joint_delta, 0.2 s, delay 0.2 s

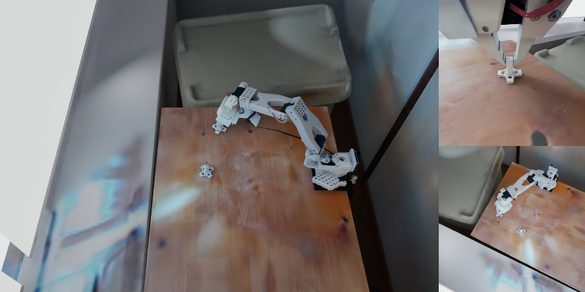R joints 29 42 -34 61 -80, 273 -160 34, 30 -18 -94, -38 -93 5, 10. Camera 267 555 915, 1 -58 -82, -100 -2 0

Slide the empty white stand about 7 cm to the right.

R519489491525501490
